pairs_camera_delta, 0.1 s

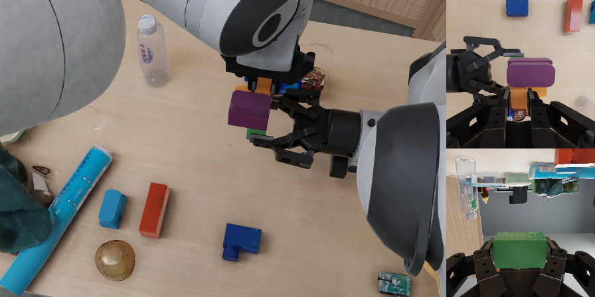R 63 -46 828, -98 -16 8, -18 89 -43, 60. L 62 -98 762, 0 44 90, -98 -17 8, 20. Camera 897, 0 -43 -90

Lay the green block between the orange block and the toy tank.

R: position x=-1 y=+0 z=-1 rotation rx=-0.1 ry=+0.0 rz=+0.1 grip=-40 | L: position x=+1 y=-9 z=-5 rotation rx=-3.3 ry=-0.4 rz=+0.7 grip=-20
